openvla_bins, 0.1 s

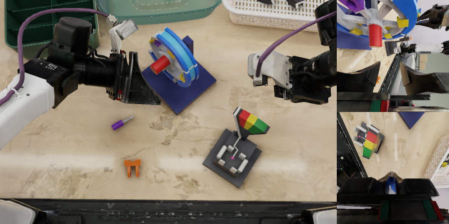R 253 -33 700, -31 23 92, 7 -96 26, 15. L -38 -35 739, 92 9 38, 37 16 -92, 62. Camera 848, -1 -33 -94

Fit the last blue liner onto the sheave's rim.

120 127 119 134 126 119 0 125 133 123 124 127 131 185
